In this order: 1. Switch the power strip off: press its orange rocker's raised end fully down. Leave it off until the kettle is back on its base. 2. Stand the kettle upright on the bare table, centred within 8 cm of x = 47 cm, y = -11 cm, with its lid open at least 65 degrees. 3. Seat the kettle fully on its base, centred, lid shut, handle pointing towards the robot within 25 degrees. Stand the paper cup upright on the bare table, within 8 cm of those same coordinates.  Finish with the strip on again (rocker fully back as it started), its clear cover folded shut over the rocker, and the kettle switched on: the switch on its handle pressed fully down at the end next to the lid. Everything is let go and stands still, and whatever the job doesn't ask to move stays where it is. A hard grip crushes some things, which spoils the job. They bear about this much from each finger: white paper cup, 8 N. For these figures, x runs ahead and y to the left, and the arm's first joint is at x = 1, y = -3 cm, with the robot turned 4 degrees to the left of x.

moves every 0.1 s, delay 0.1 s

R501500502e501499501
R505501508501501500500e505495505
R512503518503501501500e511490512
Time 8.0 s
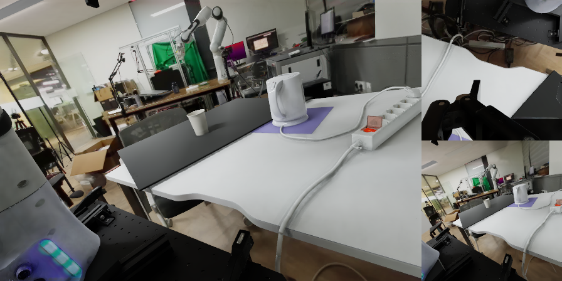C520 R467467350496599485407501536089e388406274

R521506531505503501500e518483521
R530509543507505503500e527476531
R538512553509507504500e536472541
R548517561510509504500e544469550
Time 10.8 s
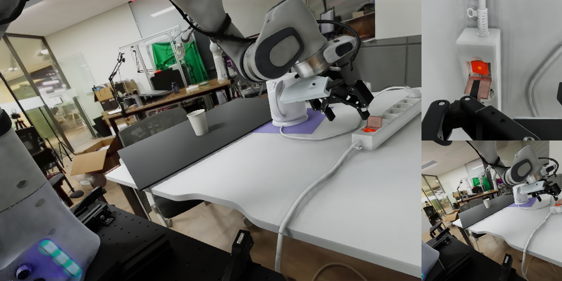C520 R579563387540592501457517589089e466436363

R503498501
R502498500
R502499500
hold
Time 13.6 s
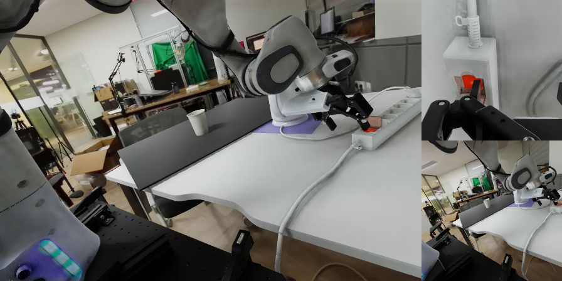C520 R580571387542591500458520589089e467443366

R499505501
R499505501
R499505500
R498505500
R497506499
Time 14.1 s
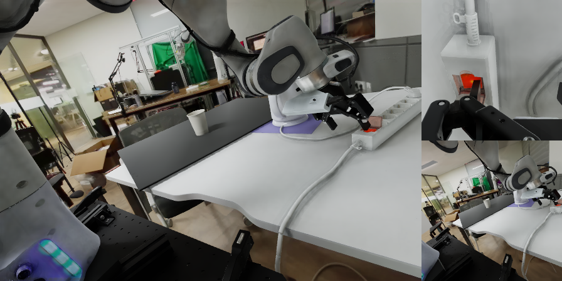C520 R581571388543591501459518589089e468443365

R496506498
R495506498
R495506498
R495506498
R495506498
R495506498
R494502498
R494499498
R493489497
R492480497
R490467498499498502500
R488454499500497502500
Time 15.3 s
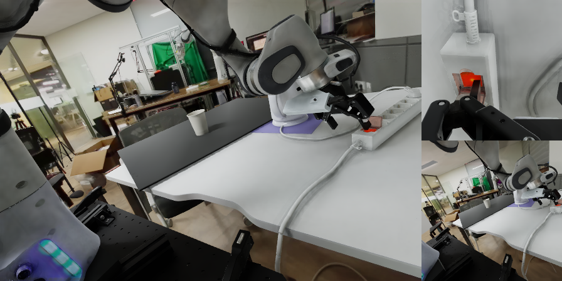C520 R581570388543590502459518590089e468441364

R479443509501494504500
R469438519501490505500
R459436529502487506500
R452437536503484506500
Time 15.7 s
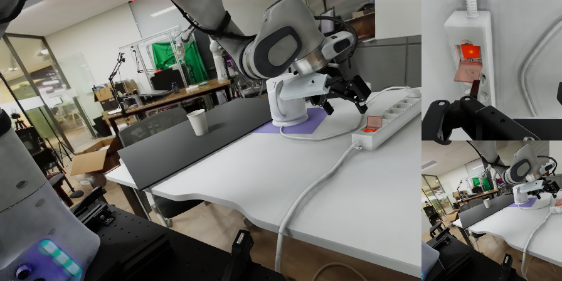C520 R580559393542590506455515588089e465434362

R448440538504483506500
R448441537504482506500
R449443535504482506500
R450445534504482505500
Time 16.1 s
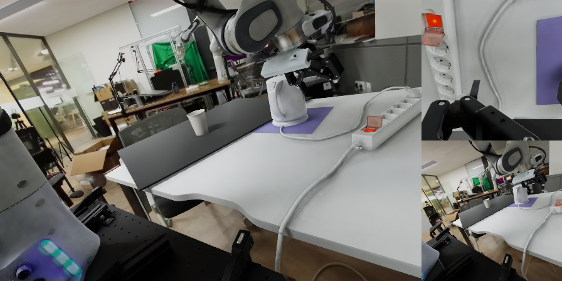C520 R568541409536591519441506580089e458421357

R454453530503485505500
R457461526502487504500
R465473516500490503500
R467482515499492502500
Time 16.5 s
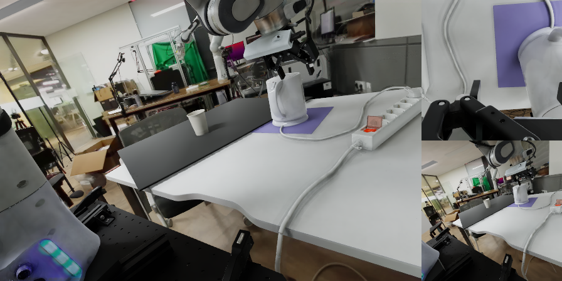C520 R559529421531591529432500573089e453415353

R467487517498493502500
R471491512498495502500
R472494513498496502500
R474495511498498501500
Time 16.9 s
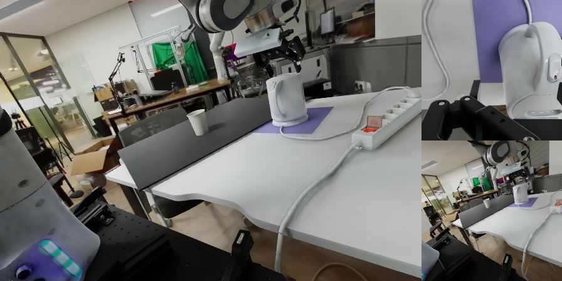C520 R553528428529591531428499569089e451413353

R475496510497499501500
R479496506
R482496503
R486496500
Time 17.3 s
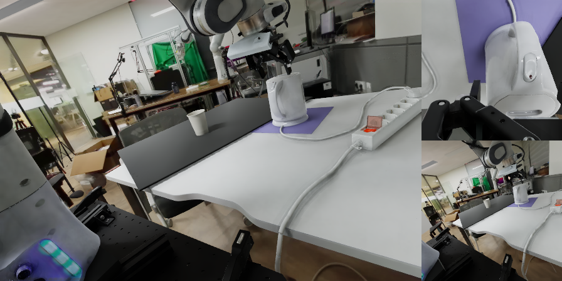C520 R548528434528591531427498569089e449413354

R488496499
R488497499
R489497499
R491497497
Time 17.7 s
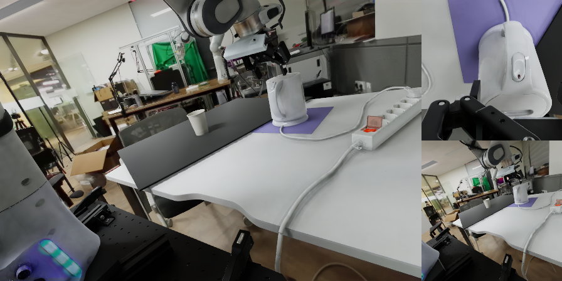C520 R546528436527591531427498569089e448413355

R491497497
R491498498
R492498496
R493498495
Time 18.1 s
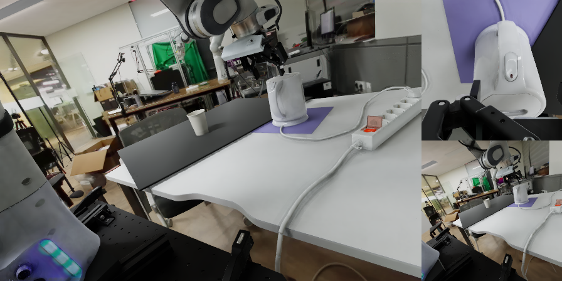C520 R544528437527591531427498569089e447413355

R495498493
R496498492
R497498492
R496498492
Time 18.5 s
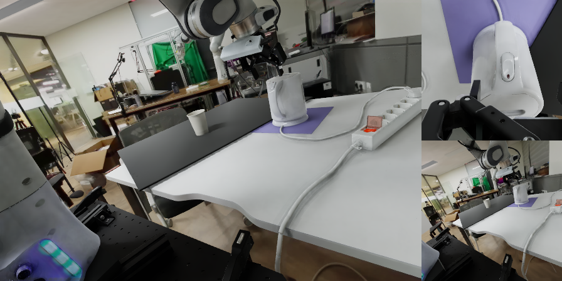C520 R544528437528591531427499569089e447413356

R496498494
R495497496
R496497497
R497496498
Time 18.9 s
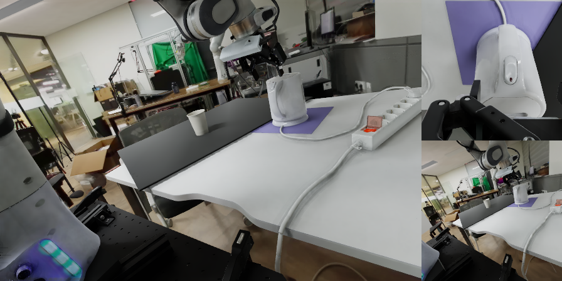C520 R544529436528591529428501569089e446413356

R498496498
R498497498
R499499499
hold
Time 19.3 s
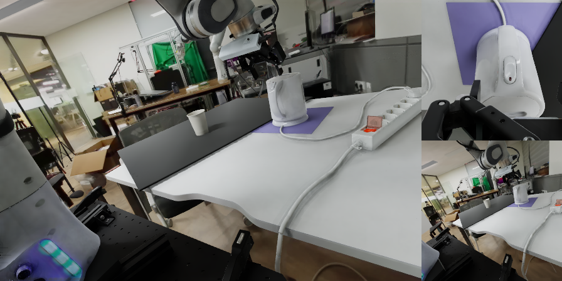C520 R543527436528592529428500569089e445412355

hold
hold
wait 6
R502504502500500500466
R502507502500500500466
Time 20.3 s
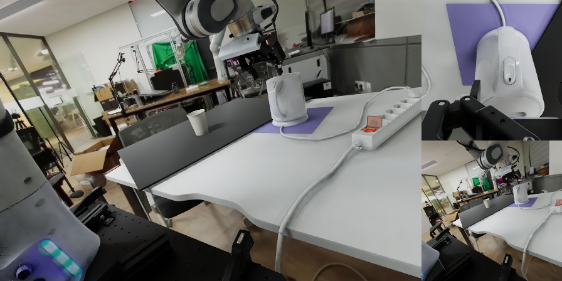C520 R543528435528592529428500569087e445412355

R505515503500499500470
R508524504501499500480
R511529505501499500490
R515528507
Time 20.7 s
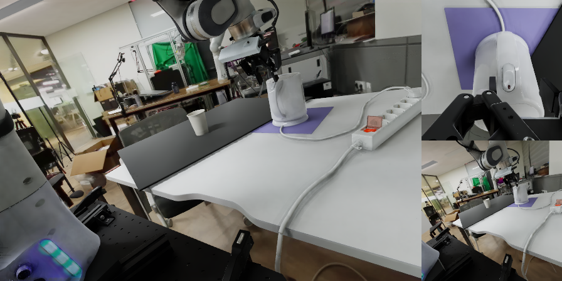C520 R542532435526593528427500568055e447414356

R516524510
R514517511502499498500
R513513512503499498500
R512511511503500498500
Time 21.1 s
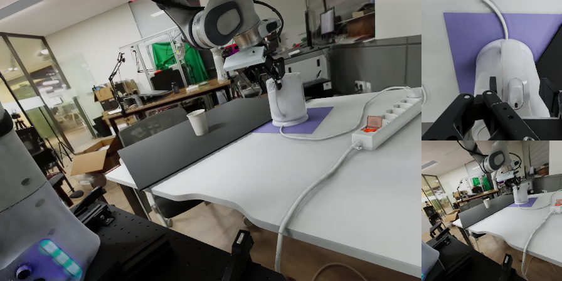C520 R544538435525593527427500568055e450417358

R512511510503500498500
R512511510503500498500
R512511509503500498500
R512510509502500498500
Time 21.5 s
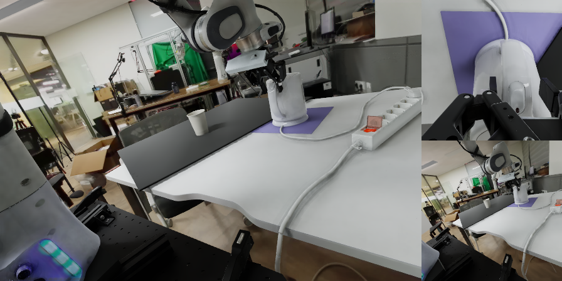C520 R544540436525593528426500568055e451419359

R511510509502500498500
R510508509502500498500
R510506508503500498500
R509504507503500498500
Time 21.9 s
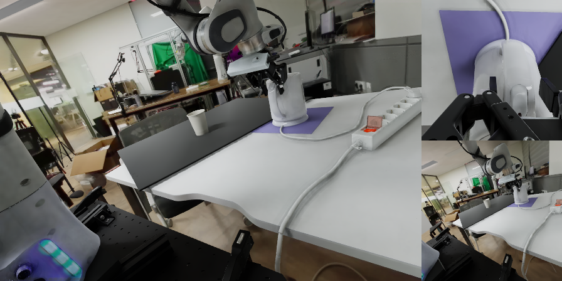C520 R545542437525593527426500568055e452420360

R509503506503500498500
R508503506502500498500
R508503506502500498500
R507503505
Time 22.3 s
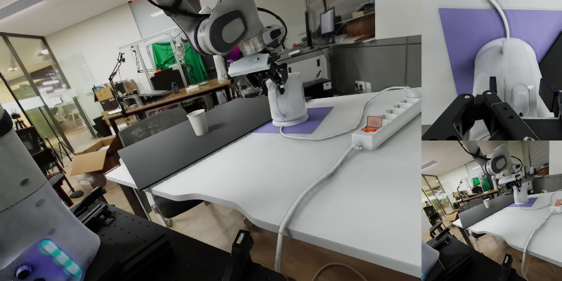C520 R546542437526592528426500568055e453421360

R505503504
R503502502
hold
hold
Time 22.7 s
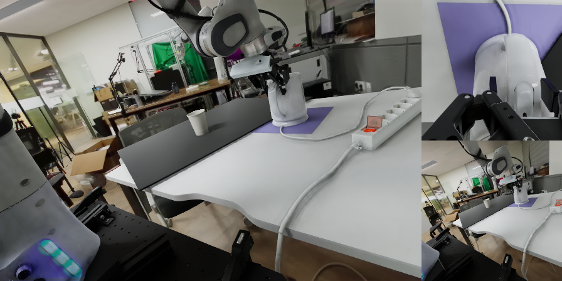C520 R548543439527592529426500568055e453422362

R499498500
R499498499
R498499499
R498499499
R498499499
R498499499
R498499499
R498499499
R498499499500500500460
R498499499500500500460
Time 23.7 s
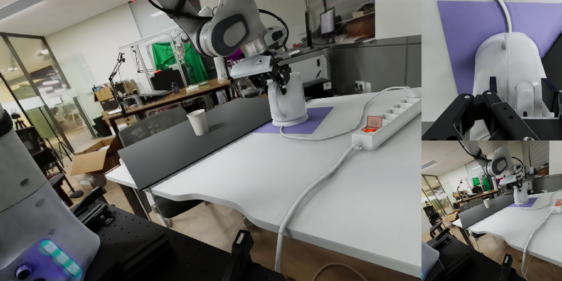C520 R548543439527592529426500568051e454422362

R498499499500500500460
R499499498500500500460
R499499498500500500469
R499499498500500500479
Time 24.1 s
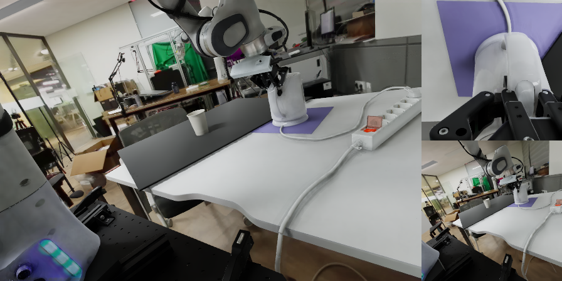C520 R548543439527592529426500568019e453422362

R499499499500500500481
R499499499500500500481
R499499499500500500481
R499499499
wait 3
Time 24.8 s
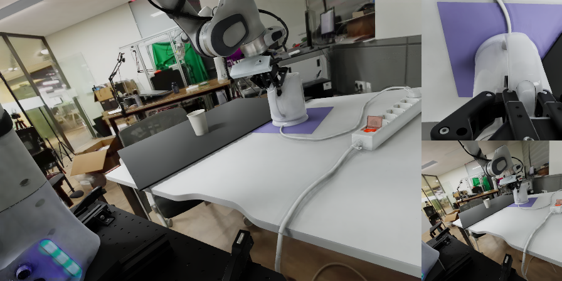C520 R547543439527592529426500568019e453422361

R500497500
R501495501
R501488502
R502481503
R502470503
R502461503
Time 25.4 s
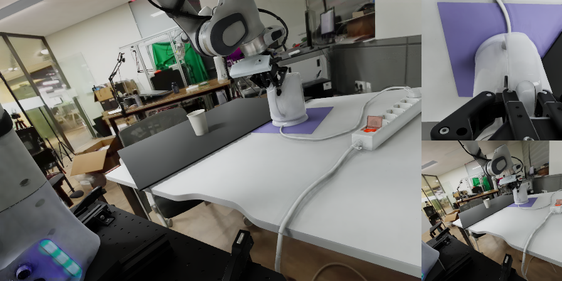C520 R547542439527592530426500568019e453421361

R503461502
R502465502
R502476501
R502485500
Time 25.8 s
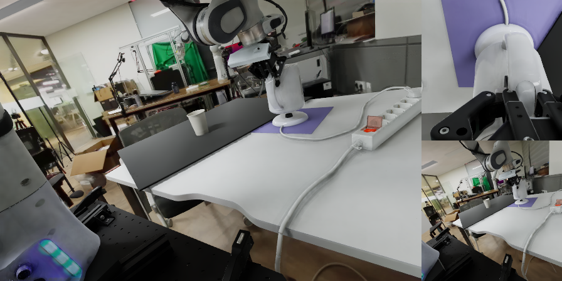C520 R547533439526591531426499567019e451418359

R502490501
R503492501
R503491502
R504490503
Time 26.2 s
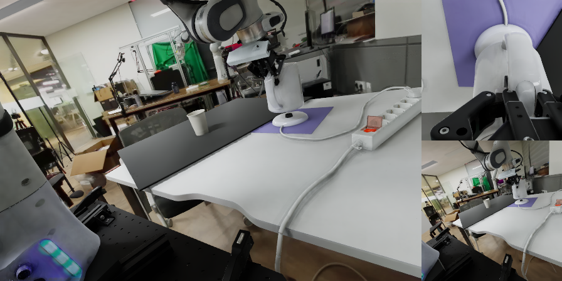C520 R547533438526592530425499567019e450417358

R504491503
R503493503
R503496503
R503498502
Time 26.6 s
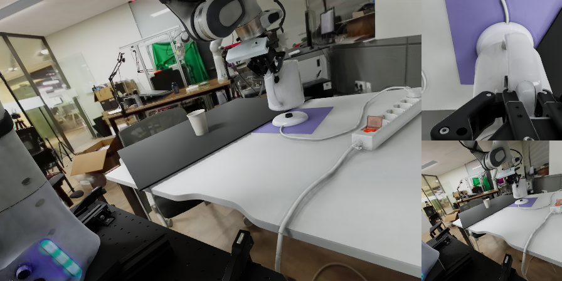C520 R547531439527592529426500567019e449416358

R502501502
R502502501
R501502501
R501502501
R501502501
R501502501
R501502501
R501502501
R501502501
R501502501
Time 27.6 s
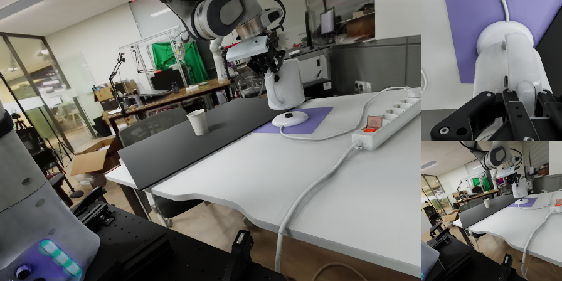C520 R547531439527592529426500568019e449416358

hold
hold
hold
hold
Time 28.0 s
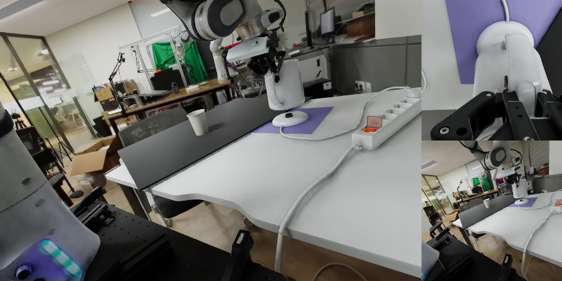C520 R548531439527592529426500568019e449417359

hold
R497500498501502500490
R495500496500504500490
R486501489500508500490
R477503482500511499490
R467504473500515499490
R458502466500518499490
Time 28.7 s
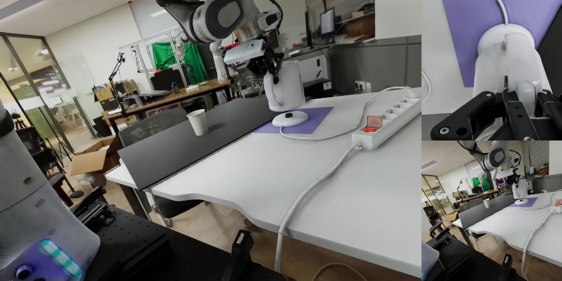C520 R545533437530592526433500574019e446416360

R460498467501516500490
R457496465501517500490
R457496463502518500490
R460496463502517500490
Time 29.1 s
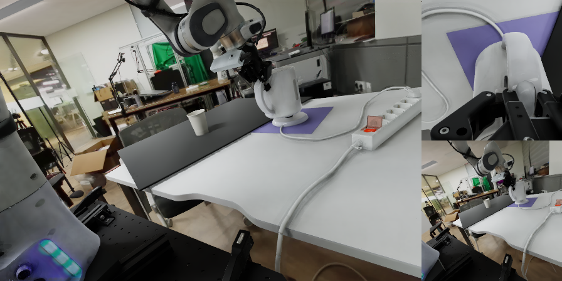C520 R536535431534592521445501584019e438413360

R457497463502518500490
R455498462502519500490
R459498465502517500490
R457499465502517500490
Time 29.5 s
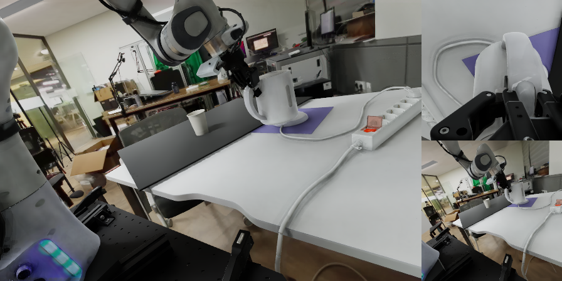C520 R525535422538592513464502593019e426409360

R457500464502518500490
R461499466503517500490
R460501466503517500490
R460502465503518501490
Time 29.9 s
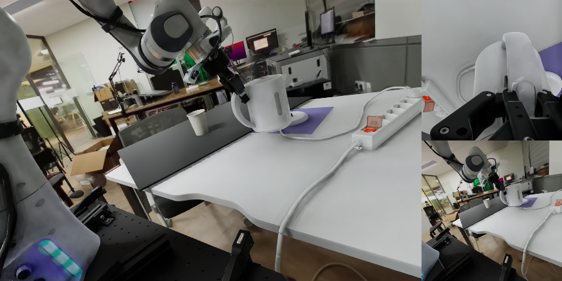C520 R515536415540591507480502598019e416407359

R464502467502517501490
R464503466501518501490
R463504465501519501490
R468504468501518500490
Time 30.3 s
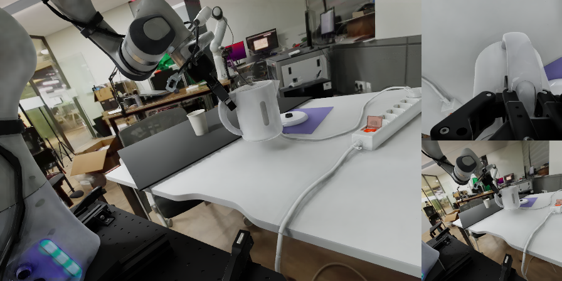C520 R504536407540592501497500600019e406405355

R469506468500518499490
R473507469500517498490
R481506473500515498490
R489509478500511498490
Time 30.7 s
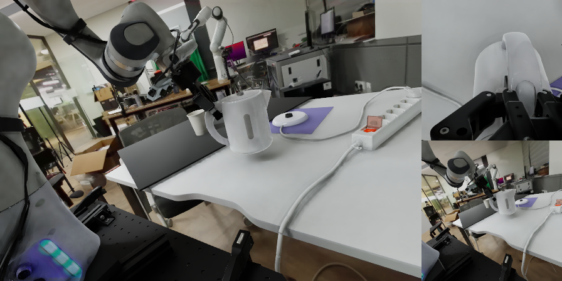C520 R492539399538592495515499599019e396406353

R495511482499509498490
R499510486499506498490
R501512489500504499490
R504513491500503499490
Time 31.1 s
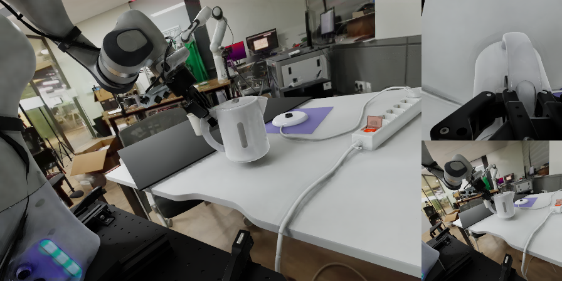C520 R489542396539592492520500598019e392407354

R506513492
R508511494
R508510495
R508507496
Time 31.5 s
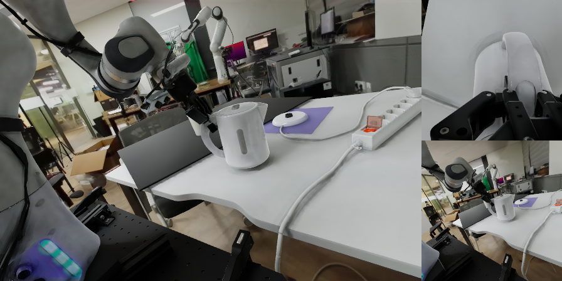C520 R489546395538592491521501598019e393408356

R508507497
R508506497
R508505498
R508504497
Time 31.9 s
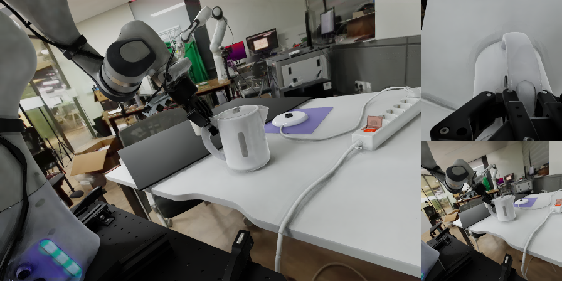C520 R489547395538592491521500598019e395409357

R506503496
R505503495
R505503495
R505503495
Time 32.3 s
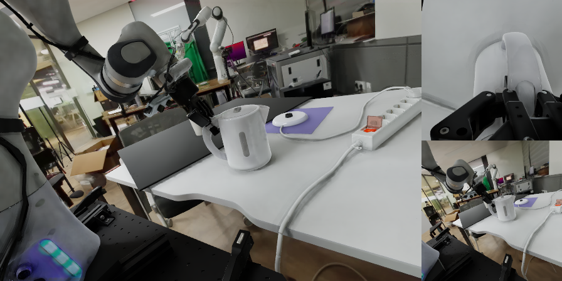C520 R490548396539592492521500598019e395409358

R504503495
R503502495
R501502495
R500502496
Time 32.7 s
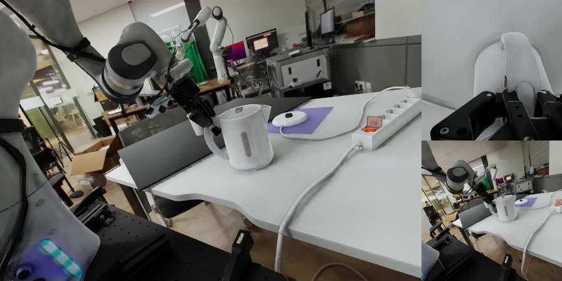C520 R491548395540591492523498597019e395410359

R499502496
R499502496
R499502497
R498502497
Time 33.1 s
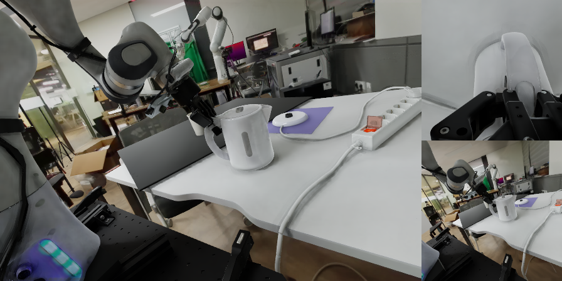C520 R491548395540591492522499597019e395410359

R498502497
R498502497
R498502497
R498502497
R498502497
R498501497499500500540
R498501497499500500540
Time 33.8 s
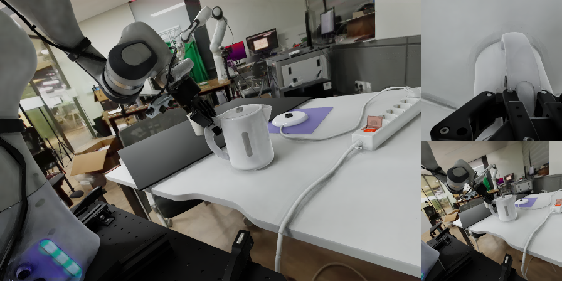C520 R491548395540591492522499598019e395410359

R498500497499500500540
R499498501500500500540
R497487505501500500540
R494477507501500500540
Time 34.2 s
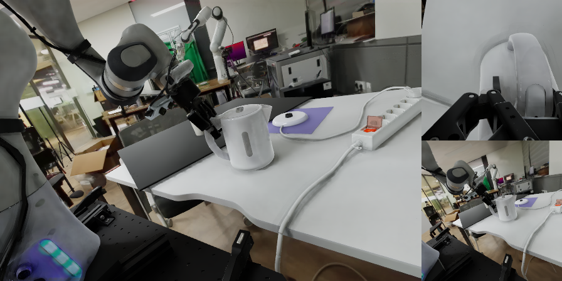C520 R491549393540591490522500597057e393410358

R490464508501500501531
R485456509501499501522
R487457508500496501513
R490462506498493501500
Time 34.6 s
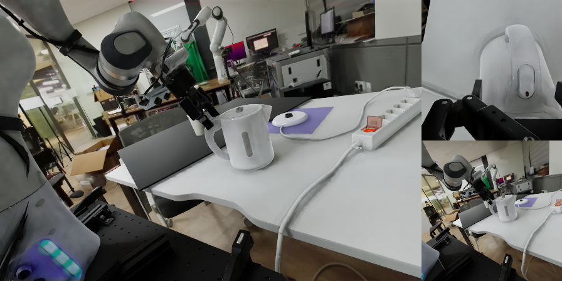C520 R489539394539591491522500598089e388408353

R499472503496487501500
R506479501493483502500
R512486500492479502500
R514491500491477503500
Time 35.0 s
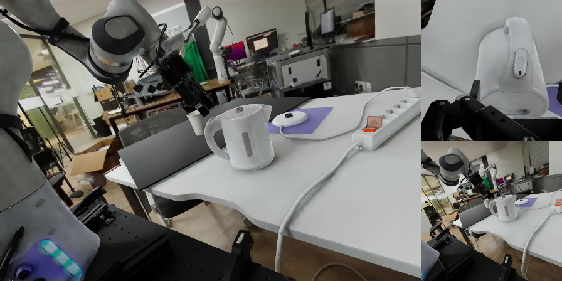C520 R491532394541591491507506600089e385406348

R514494503492475505500
R515495504492475506500
R517495507494474506500
R518494510495474506500
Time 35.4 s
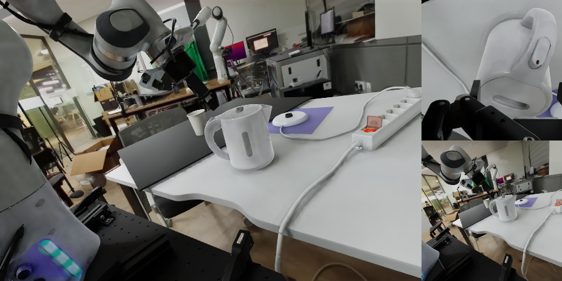C520 R495532391541591489483519597089e390405347

R518494511495474506500
R518494512495474506500
R519494512495474506500
R520494512495474505500
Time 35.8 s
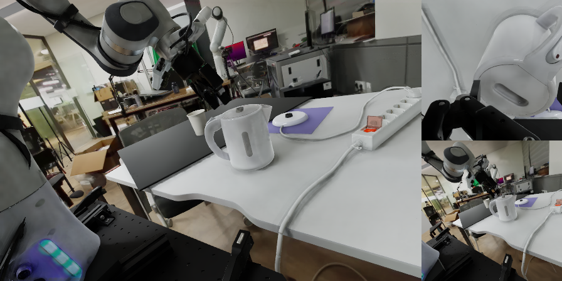C520 R500531390540591490461526588089e396402347

R520494512495474505500
R519494512495474505500
R519494513495474505500
R519494513495474505500
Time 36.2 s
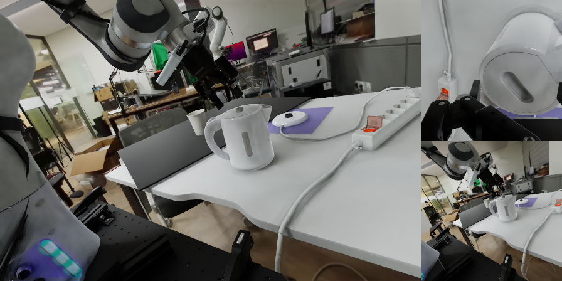C520 R506531389538592491437533570089e405400345

R519493513495474505500
R520493512495474505500
R520492511494474505500
R520492510494474505500
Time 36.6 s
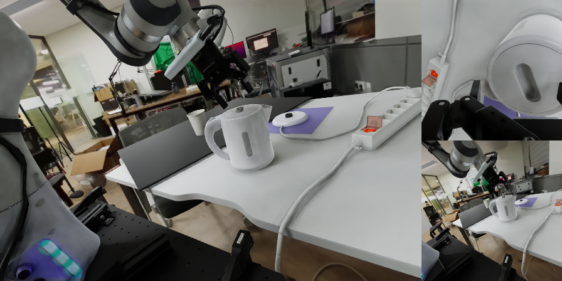C520 R511531389537593492422536551089e412398343

R520491509494474505500
R520491508493474505500
R514491508496482504500
R512493508497487503500
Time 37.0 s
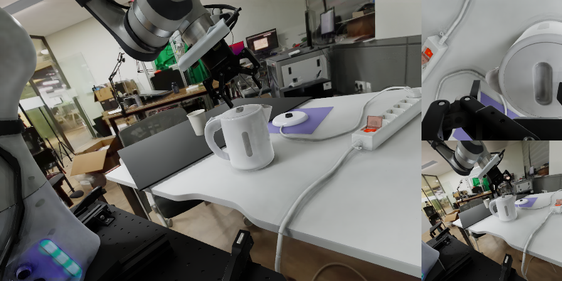C520 R517531389535593493410536525089e420398342

R509496508498490502500
R509498507498492502500
R508498506499494501500
R508498505500497501500
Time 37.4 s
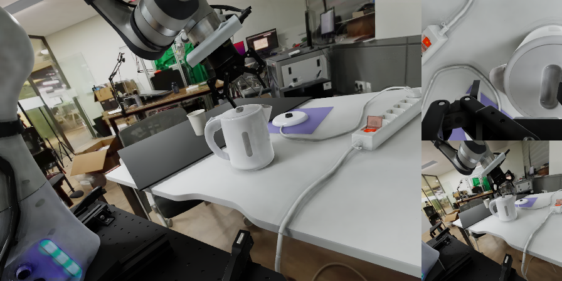C520 R518532389534594493408535516089e423398342

R508500506
R508501506
R509500506
R509497506
